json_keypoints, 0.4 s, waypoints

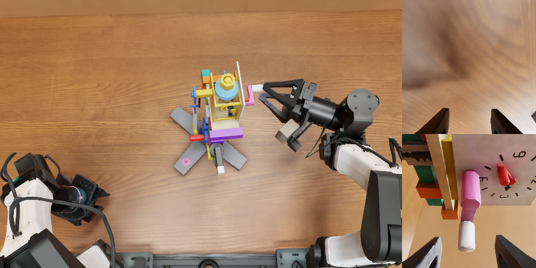R 357 -118 238, 39 92 1, 0 -1 100, 47. L 159 278 51, 11 -40 -91, 87 -41 28, 36. Camera 21 36 913, 34 -1 -94, -2 -100 0
{"right": {"points": [309.2, -228.1, 236.6, 356.6, -117.4, 204.6, 356.5, -118.3, 271.8]}, "left": {"points": [146.1, 326.2, 160.5, 183.0, 266.9, 59.0, 134.4, 289.9, 43.3]}}

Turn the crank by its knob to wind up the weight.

{"right": {"points": [318.1, -212.1, 234.8, 367.4, -102.3, 202.5, 367.8, -103.3, 269.5]}, "left": {"points": [146.2, 326.1, 160.5, 183.2, 266.5, 59.1, 134.5, 289.7, 43.3]}}
